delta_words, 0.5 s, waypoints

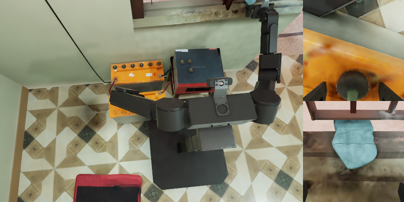R 622 900 868, -8 47 88, 100 -1 9, 99. L -68 1441 376, 0 100 1, -90 0 -44, 56. Camera 1837, 0 96 29, 100 0 0

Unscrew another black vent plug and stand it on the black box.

R right 0 open 1 L down 1 near 2 tipaway 0 open 1
